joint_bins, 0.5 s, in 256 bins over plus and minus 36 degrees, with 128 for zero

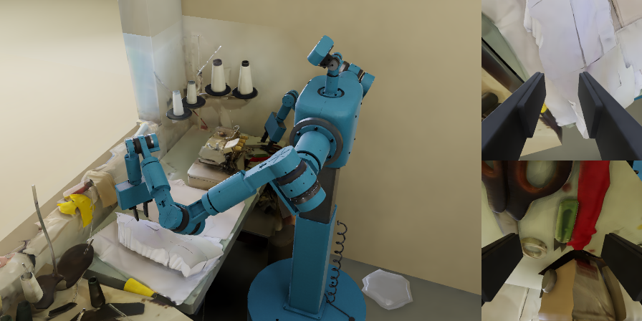R joints 109 -94 94 116 6 -113 -34, 378 -437 68, 37 17 -91, -55 83 -7, 72. L joints -142 -73 135 -83 -48 110 -10, 572 386 198, 0 0 -100, -55 -84 1, 30. Camera -259 1452 1332, 31 -76 -56, -93 -38 0

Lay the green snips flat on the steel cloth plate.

122 131 129 129 135 135 155 255 128 128 128 128 128 128 128 108
